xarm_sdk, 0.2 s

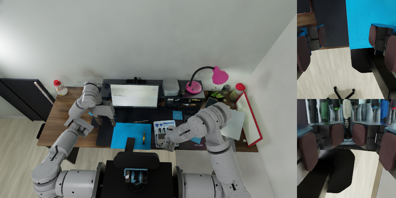R 364 -167 24, 17 2 -99, 6 -100 -1, 19. L 439 270 207, 0 0 -100, -13 -99 0, 91. Camera -104 -39 1334, 57 1 -82, 3 -100 1
right.set_servo_cartesian([364.4, -166.9, 23.9, -179.4, -9.7, 3.5])
right.set_gripper_position(157)
left.set_servo_cartesian([439.4, 270.3, 206.5, 179.9, 0.3, -7.5])
left.set_gripper_position(760)

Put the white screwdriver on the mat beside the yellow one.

right.set_servo_cartesian([365.0, -166.4, 43.8, -179.2, -9.7, 3.7])
right.set_gripper_position(152)
left.set_servo_cartesian([439.4, 270.5, 206.8, 180.0, 0.2, -7.6])
left.set_gripper_position(793)
